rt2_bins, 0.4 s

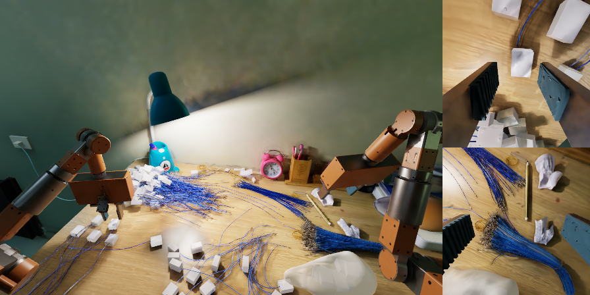R 547 -347 158, 37 7 -93, 18 -98 -1, 88. L 567 361 48, 1 0 -100, -11 99 0, 39. Base. Camera 51 3 574, 88 0 -47, 0 -100 0

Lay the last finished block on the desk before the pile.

0 128 128 128 128 128 128 0 130 125 132 128 128 139 137 128 128 128
